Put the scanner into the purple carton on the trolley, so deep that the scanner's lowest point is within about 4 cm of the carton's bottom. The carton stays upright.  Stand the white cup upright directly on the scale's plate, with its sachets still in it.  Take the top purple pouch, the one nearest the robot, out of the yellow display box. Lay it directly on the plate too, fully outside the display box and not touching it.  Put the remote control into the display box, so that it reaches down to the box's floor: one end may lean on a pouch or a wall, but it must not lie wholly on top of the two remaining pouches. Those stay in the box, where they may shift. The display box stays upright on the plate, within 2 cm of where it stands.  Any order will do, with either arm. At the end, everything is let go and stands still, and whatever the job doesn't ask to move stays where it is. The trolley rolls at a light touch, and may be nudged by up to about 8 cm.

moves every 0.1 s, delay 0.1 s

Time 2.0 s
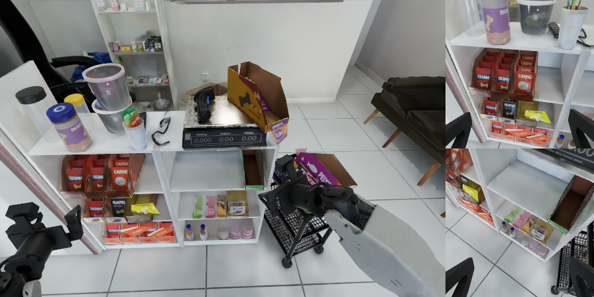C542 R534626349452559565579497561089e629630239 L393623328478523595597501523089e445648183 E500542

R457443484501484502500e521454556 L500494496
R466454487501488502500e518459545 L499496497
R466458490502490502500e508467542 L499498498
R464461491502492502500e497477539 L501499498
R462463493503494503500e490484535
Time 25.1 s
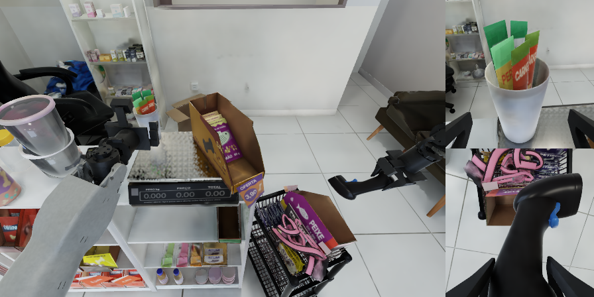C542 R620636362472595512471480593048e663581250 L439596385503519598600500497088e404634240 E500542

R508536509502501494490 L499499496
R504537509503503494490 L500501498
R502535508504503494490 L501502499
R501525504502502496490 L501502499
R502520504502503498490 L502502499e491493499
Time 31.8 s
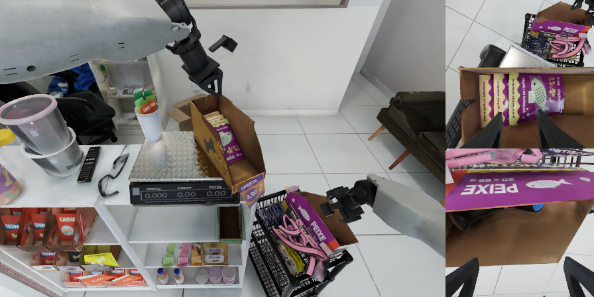C542 R611688369492597525468474591079e648606256 L497575388541589520548498412032e404523296 E500542

R502488496
R500487495
R501488496
R503489497
R503492498
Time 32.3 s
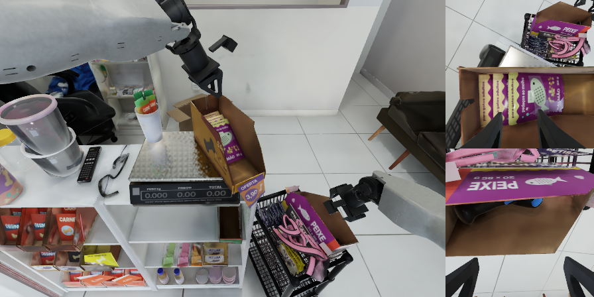C542 R612684367492597525468474591079e651604254 L497575388541589520548498412032e404523296 E500542

R501492498
R500491497
R501491497
R502493499
R501497499
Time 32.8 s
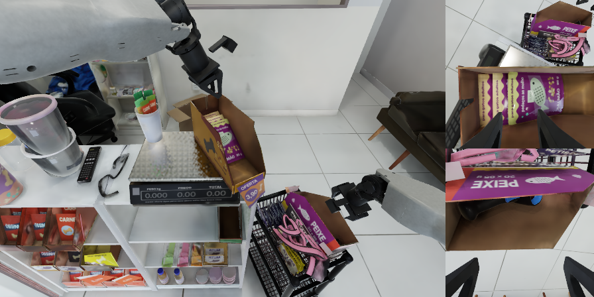C542 R612680367492597525468474591079e652602253 L497576388541589520548497412032e404523296 E500542

R500498499
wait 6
Le500497501
Le500494501
Le499492501
R500498500 Le499490501
L500497500e499490501
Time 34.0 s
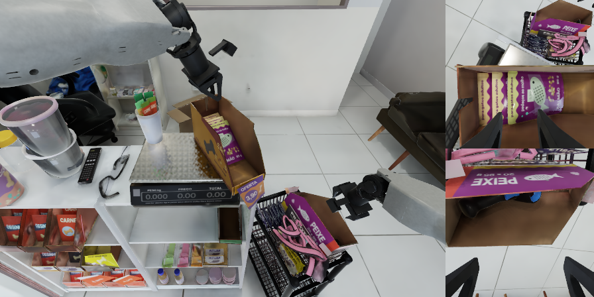C542 R613680367492596525469474591079e652601253 L497578388540589519549497413032e404524297 E500542

Le499490502
R499501499 Le499490502
Le499490502
Le499490502
Le499489502
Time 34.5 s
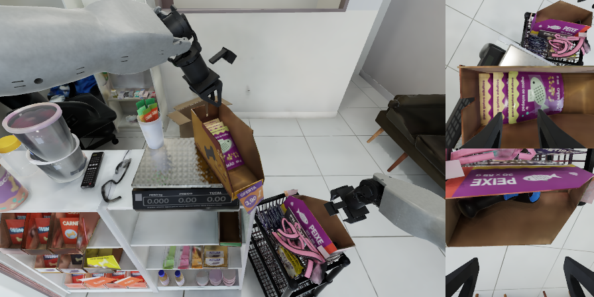C541 R612684369492596525469474591079e650602255 L496581390540589520549497413032e403525299 E500542

Re491486503 Le499488503
R499502499 Le499487503
Le500486503
R499498501 Le500486502
R501502501 L500502501e500487503
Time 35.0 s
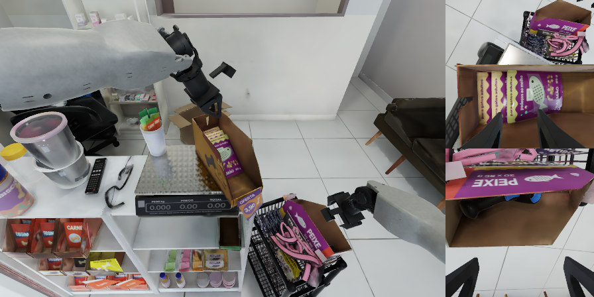C542 R612693368492597525469474591079e648606256 L496590389540589520549497413032e404530298 E500542

R500503500 L500504500e500485504
R498503498 L500504499e500484503
Le501483503
Le501483503
Le501483503
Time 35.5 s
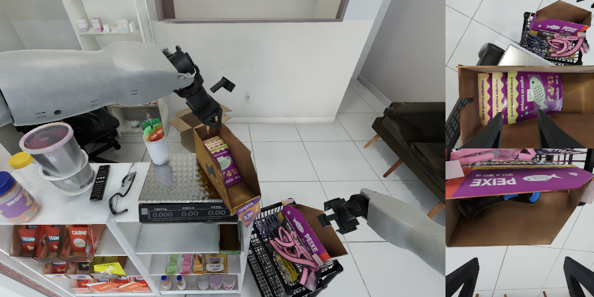C542 R610703369492596525469474591079e641610258 L494601390541589519549497413032e401535300 E500542

R500503499 L500503500e502484503
R499504498 L500503500e502485503
R499503499 L500503499e503485503
R500503500 L500503500e503485503
R500503500 L501503500e504485503
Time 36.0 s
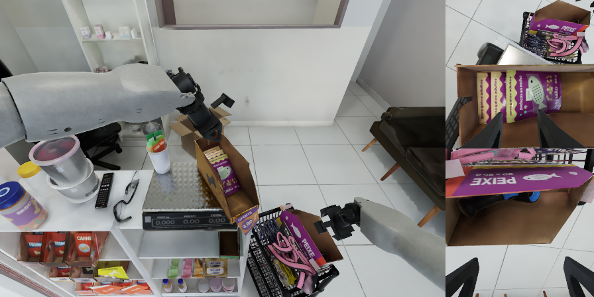C542 R611720367492597525469474591079e637619257 L495617387541589519548497412032e402546298 E500542

R500503499 L501504500e504485503
R499503499 L501504499e504485503
R499503499e472479510 L500503499e504485502
R500503499e471478511 L499503500e504485502
R500503500e469478512 L500503500e505485502
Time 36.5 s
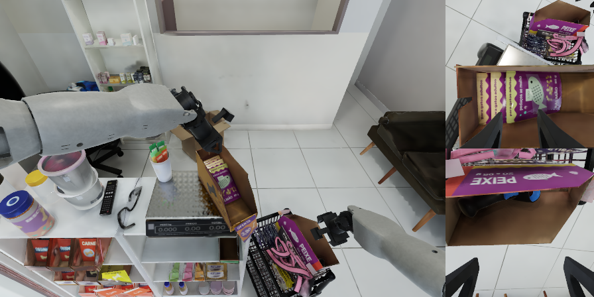C542 R612729368492597525469474591079e629620262 L496626388541589519548497413032e404548301 E500542

Re466478514 L500504500e506486502
Re463478515 L501504499e506486502
R498500501e468482513 L500504499e505489502
R498502499e477489509 L500503500
R500504498 L500504500
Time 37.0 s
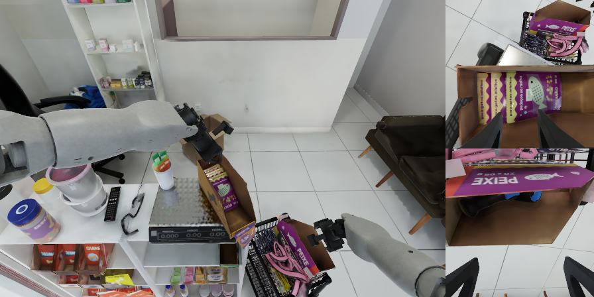C542 R616741368492597525469474592079e623625266 L500638388541589519548497412032e409555302 E500542

R502506499 L500506501
R504507498 L499507500
R502505498 L500505499
R499503499
R497501500
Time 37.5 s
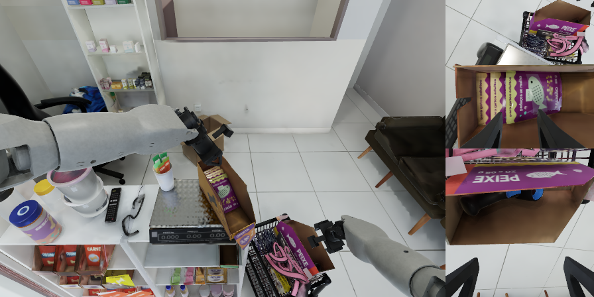C542 R612745366493597525470474592079e615627265 L495642388541589518547497412032e404558303 E500542

R498500500
hold
R503499500
R502499500
hold
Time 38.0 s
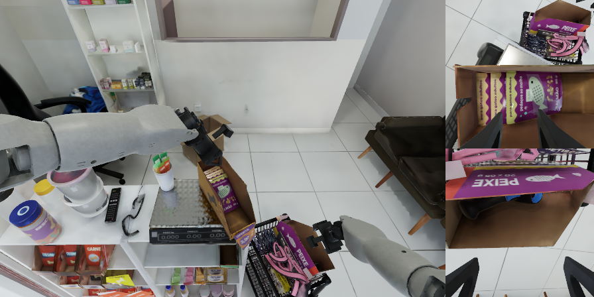C542 R611746366492597525470474592079e614627265 L495642388541589519547497412032e404558303 E500542

hold
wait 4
R500493499500500500460 L501501501499500501500
R500486497500500500460 L502504502499500502500
R501474495500500500465 L504508502498500504500e509515503
R506465493500501500486 L506513501496500505500e513520504
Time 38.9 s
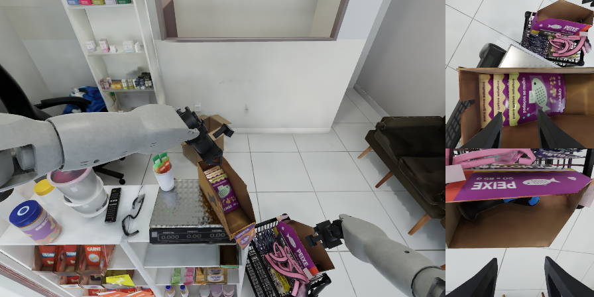C542 R609742366492597525469474591038e617626264 L495643390539590519547498412032e405559304 E500542

R509472493 L505515499496500504500
R508472493 L502516498497500504500
R504468492 L503513500497500504500e510518502
R497462491 L503513502497500504500e511522501
R502473495 L503512500498500502500
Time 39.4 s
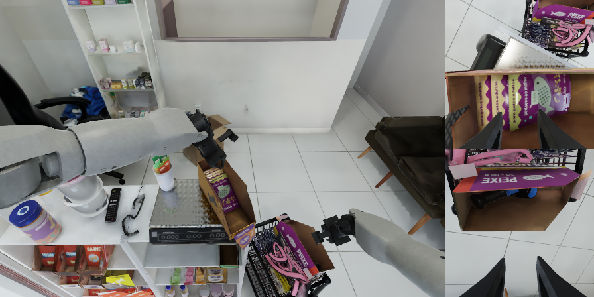C542 R611729363492597524469474592029e630621257 L497648391532593515547498412032e410566305 E500542

R502474495500501501500 L501517495497500502500
R501470492499503501500 L499516498
R495466491 L499515501498499502500e507517499
R491466493499504504500 L500514500e507519498
R485467493498507507500 L501518497
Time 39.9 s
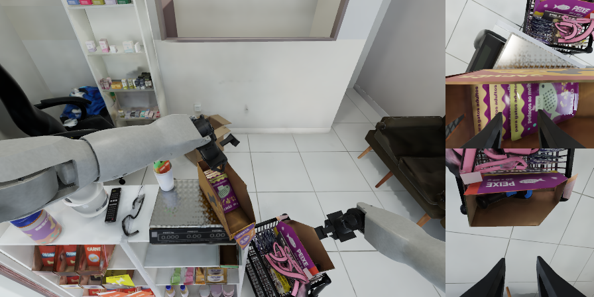C542 R608713359490597524473474593029e640615251 L498655392529595514547498412032e414573306 E500542

R486475493499506506500 L500515496498500501500
R481479491498507507500 L499509498
R476479490497510509500 L500504500
R477482492498508508500 L501501500e502509498
R476481493498507508500 Le501509497
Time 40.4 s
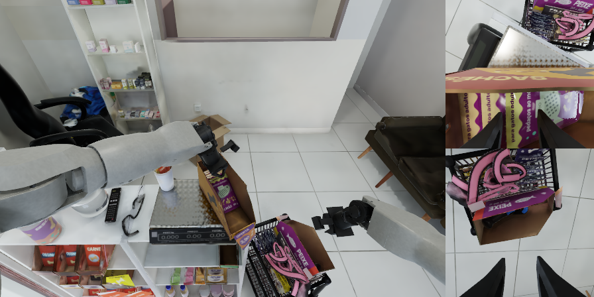C542 R598701357481595524490474596029e644612247 L497661392528595513548498412032e416578305 E500542

R475479492497509510500 L500502497
R478481493497508509500e499505491 L498503496
R478481492497508508500e498506490 L498501498
R472481490497510509500 L499499499
R472484489497507509500
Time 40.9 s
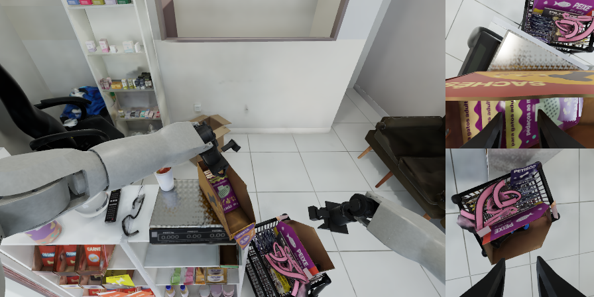C542 R588690355470592525509477597029e644614244 L498661392529595513547497412032e417580305 E500542

R471483490497507509500
R472478492497510510500
R476480494498508509500
R474481492498507509500
R471480491497509510500
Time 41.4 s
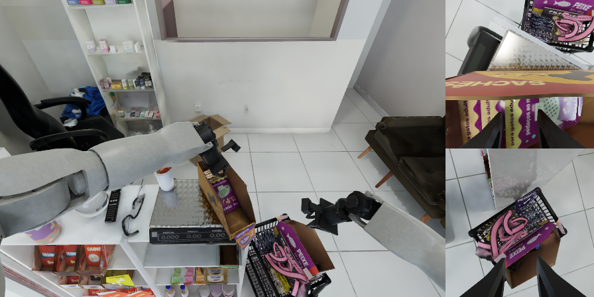C542 R575681351459587527526483595029e643617240 L498661391528595512547497412032e417580305 E500542

R474482491498508509500 Le501504498
R473482492498508509500 Le500504498
R471480491497509510500
R473482491497508509500
R469485492498508508500 L500498501
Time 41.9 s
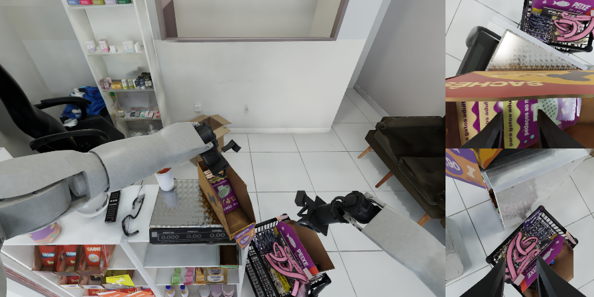C542 R564673349451582531542491590029e641621236 L499661391528595512547497412032e417581304 E500542

R466487494498510507500 L499498501
R467488494499508507500 L500498501
R463493494499508506500
R463496497500510504500
R459495498500511504500
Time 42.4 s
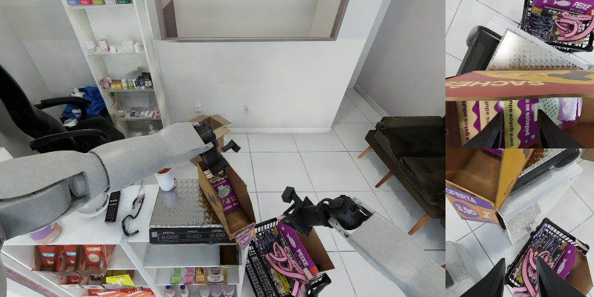C542 R549667348450577540559497581029e629632232 L498662391528595512547497412032e417581304 E500542

R455496497500510505500
R456498498501510504500e458523494
R460498500501510503500e481507507
R471497498500506503500
R483494503501505501500
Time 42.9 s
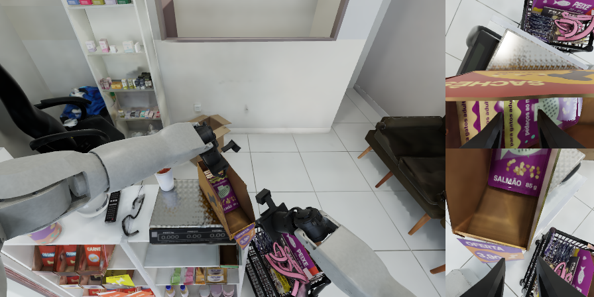C542 R528669346453574549573500569029e613643231 L498662391528595512547497412032e417581304 E500542

R488493508502507500500e497498512
R480496500500504501500e496498511
R483496500500503501500
R490495504501504501500
R489497501500503501500
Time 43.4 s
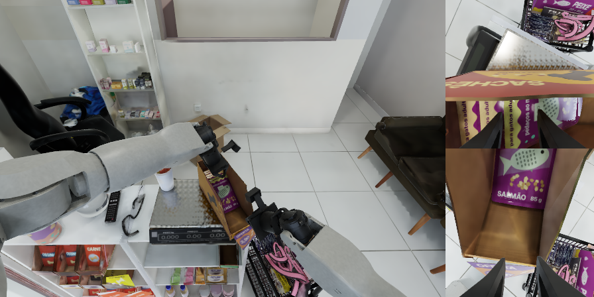C542 R522667349459573555578498562029e611643234 L498662391528595512547497412032e417581304 E500542

R493498499e504495507
R493498498e507494509
R497496503501501500500
R498494506502503501500
R493498501500503501500
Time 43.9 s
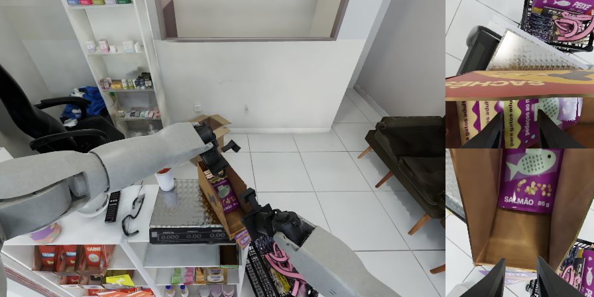C542 R518667349460572557581498559029e609643236 L498662391528595512547497412032e417581304 E500542

R493499499e506493510
R494500498e510491511
R503497502
R510494509
R502497503
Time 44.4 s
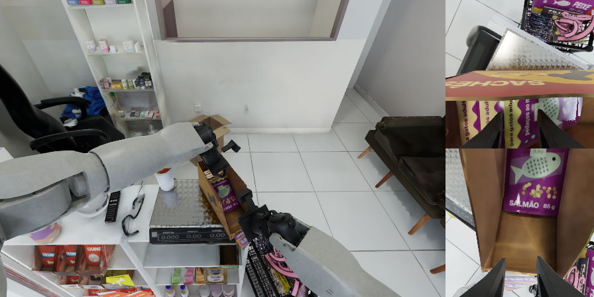C542 R516667348460572557582499557029e610642238 L498662391528595512547497412032e417581304 E500542

hold
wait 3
R498504503 L500500500
R496509506499501500500 L499502500
R492518513497503499500 L499505500
R487522518497505498500e486497523 L500508500500501501500
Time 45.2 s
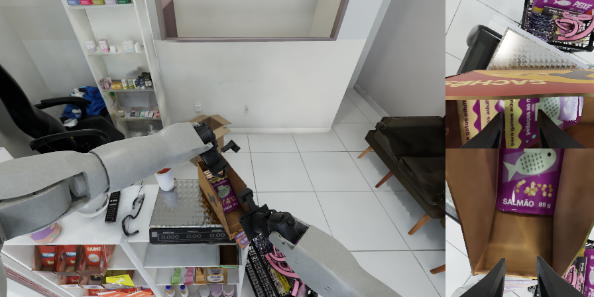C542 R516670350462573557583499556029e609642240 L498662391528595512548497412032e417582304 E500542

R488514513498503499500e496492523 L501506500
R490510515499501500500 L502506500
R497512525500504498500 L503508500
R496519520499503498500 L503510500
R488513511e495492519 L502511500499501500500
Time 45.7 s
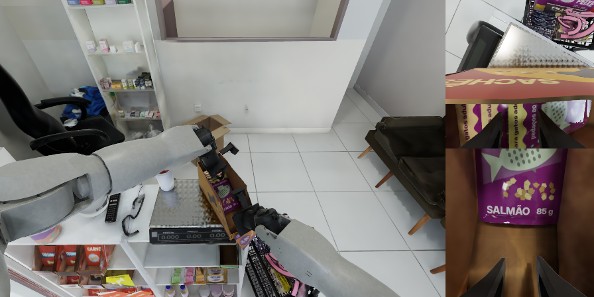C542 R513681358468577556586499551029e604642248 L497666392527595512548497412032e418583304 E500542

R491506506e504489519 L502508499
R499500509 L503504500e504507499
R507496511 L504502498e501507497
R503497504 L504505494
R500498501e508490511 L505506490
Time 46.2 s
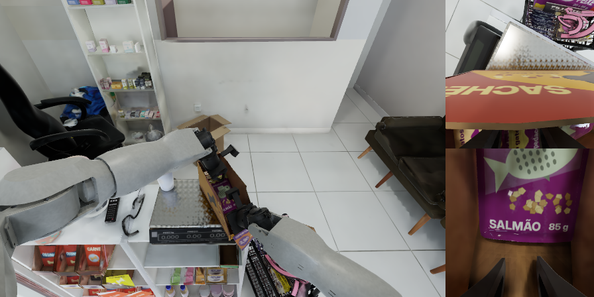C542 R509684361467576555586500552029e603639254 L497668392528595512547497412032e419586304 E500542

Re511488513 L506508487
R503496503 L509509484498501501500
R504495505 L507510484
R502497502 L508507484
Re508490510 L509507481
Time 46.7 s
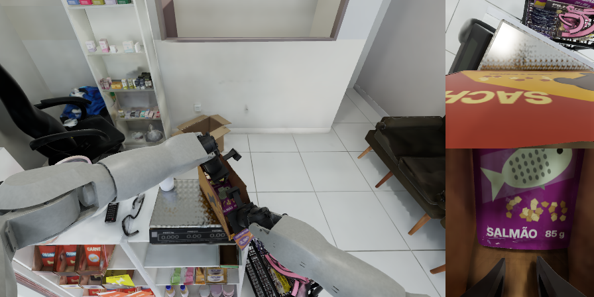C542 R509684361467576556586499551029e605637256 L499670390526596513548499412032e419587303 E500542

Re509488513 L510503480
R502497503 L509497483
R502497503 L510494481498500497500
R501498502 L511494481498501496500
R501499501e507489511 L510494481498501497500e491493498
